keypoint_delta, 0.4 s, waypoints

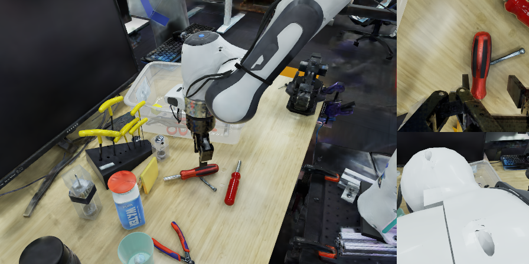R 5 607 576, 0 100 -1, 26 0 -97, 51. Camera 690, 0 67 74, 100 0 0

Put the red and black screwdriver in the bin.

R499559502500499506503499498
